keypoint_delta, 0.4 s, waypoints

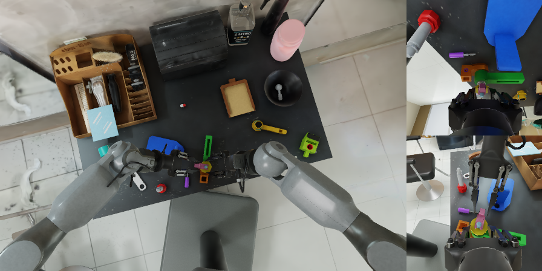R 23 1062 12, -57 82 -7, -13 0 99, 41. L -19 1054 15, 72 69 -9, 13 0 99, 32. Camera 1150, 1 99 12, 100 -1 0

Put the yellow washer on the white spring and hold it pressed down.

R501498498496499515500499487 L500499501500502504499502495
